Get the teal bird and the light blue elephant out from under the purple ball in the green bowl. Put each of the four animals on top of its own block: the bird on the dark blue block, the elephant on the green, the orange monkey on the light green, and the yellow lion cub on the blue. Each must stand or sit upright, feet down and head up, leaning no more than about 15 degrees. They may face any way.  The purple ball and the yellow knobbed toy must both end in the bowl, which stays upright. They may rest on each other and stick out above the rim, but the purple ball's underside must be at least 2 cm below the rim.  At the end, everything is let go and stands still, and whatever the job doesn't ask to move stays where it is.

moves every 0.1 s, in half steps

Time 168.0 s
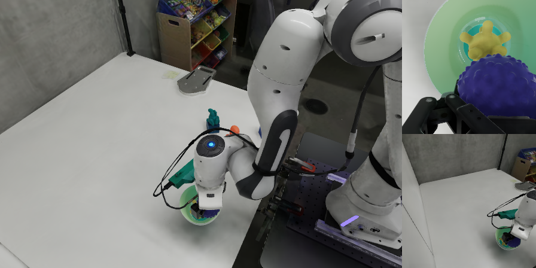C549 R507705340501600499570500572075e566545350

R494512494
R496508495
R494504498
R494500501
R493498503
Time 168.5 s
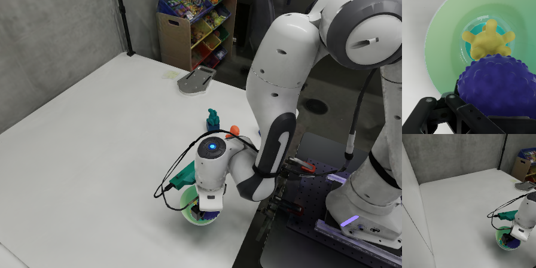C549 R507706339500600499570501571075e564546350

R493498503
R496500502
hold
hold
hold
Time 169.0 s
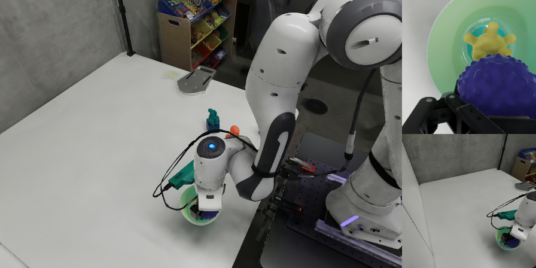C549 R506706339500600499570501571075e564546350

R502500501501500498514
R502500501501500498513
R502500501501500498513
R502500501501500498507
hold
